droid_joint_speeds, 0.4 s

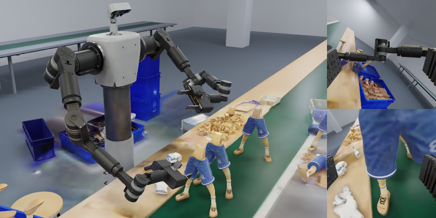R joints -42 61 30 -33 142 78 -94, 627 -287 201, 10 96 -27, 93 -18 -33, 79. L joints -140 -99 143 -51 -135 60 56, 543 -137 478, -26 -95 19, -72 32 62, 80. Camera 1326 -1485 1000, -52 78 -34, 83 56 0

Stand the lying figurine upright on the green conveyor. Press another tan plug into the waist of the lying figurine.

done
